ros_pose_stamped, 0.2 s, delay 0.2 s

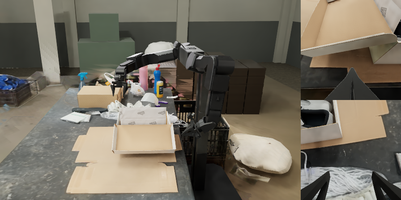R 514 45 199, 14 53 -83, 97 -25 0, 69. L 151 515 110, 83 -21 -51, -16 -98 15, 0. Camera 484 1844 811, -10 -93 -34, -99 11 0
right_pose: {position: {x: 0.5138, y: 0.0451, z: 0.1987}, orientation: {x: -0.756, y: -0.587, z: -0.229, w: 0.175}}
right_gripper: {position: 0.0687}
left_pose: {position: {x: 0.1506, y: 0.5148, z: 0.1100}, orientation: {x: 0.868, y: -0.032, z: 0.485, w: 0.102}}
left_gripper: {position: 0.0000}

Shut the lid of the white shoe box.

right_pose: {position: {x: 0.5136, y: 0.0453, z: 0.1985}, orientation: {x: -0.756, y: -0.588, z: -0.229, w: 0.175}}
right_gripper: {position: 0.0698}
left_pose: {position: {x: 0.1574, y: 0.5125, z: 0.0727}, orientation: {x: 0.843, y: 0.000, z: 0.531, w: 0.090}}
